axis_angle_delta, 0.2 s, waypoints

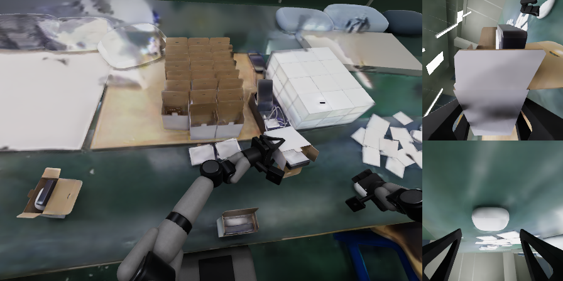R 354 -549 48, 23 -49 -84, 91 42 1, 88. L 489 -162 187, 29 -96 -4, -36 -7 -93, 51. Camera 246 141 694, 48 -14 -87, -11 -99 10

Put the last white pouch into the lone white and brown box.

right position: 0.3 -0.7 -2.5; rotation: 0.63 0.62 0.46 1.3; gripper: 9.0
left position: 0.0 0.0 0.0; gripper: 4.8
